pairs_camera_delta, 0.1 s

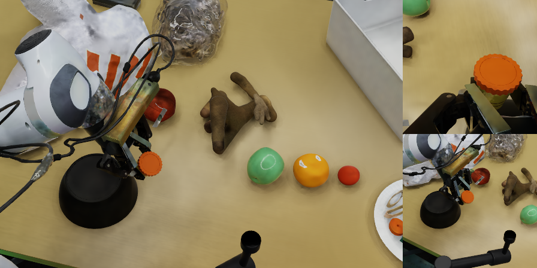R -113 63 1179, 47 63 63, -44 78 -45, 40. Camera 1124, 0 -59 -81

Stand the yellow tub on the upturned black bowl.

position x=-28 y=-5 z=-4 rotation rx=-4.3 ry=+6.5 rz=-5.9 grip=-40
